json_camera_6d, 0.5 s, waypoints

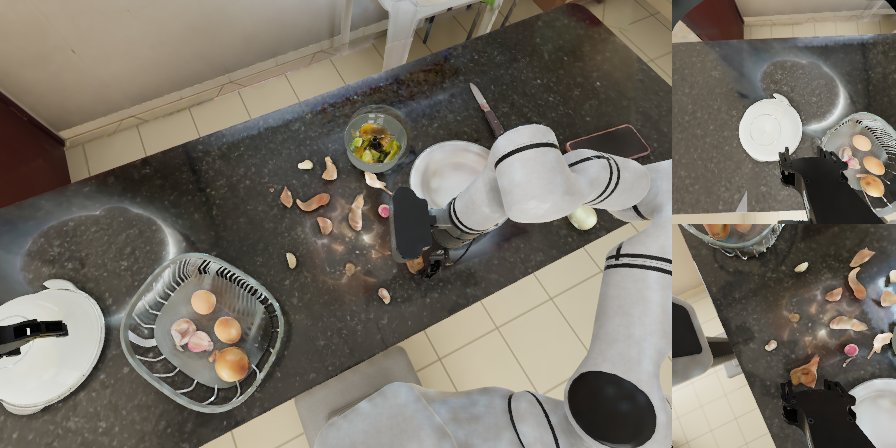R 161 59 621, -7 36 93, -3 -93 35, 60. L -438 170 473, -7 31 95, 92 -36 18, 61. Camera 645, 0 -36 -93
{"right": {"position": [0.161, 0.059, 0.621], "rotation": [-0.997, 0.002, -0.079, -0.030, -0.935, 0.354], "gripper": 0.060}, "left": {"position": [-0.438, 0.170, 0.473], "rotation": [-0.395, -0.882, 0.257, 0.916, -0.358, 0.181], "gripper": 0.061}}

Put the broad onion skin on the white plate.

{"right": {"position": [0.160, 0.072, 0.647], "rotation": [-0.997, 0.002, -0.075, -0.029, -0.932, 0.363], "gripper": 0.020}, "left": {"position": [-0.439, 0.170, 0.473], "rotation": [-0.397, -0.881, 0.257, 0.915, -0.359, 0.182], "gripper": 0.062}}
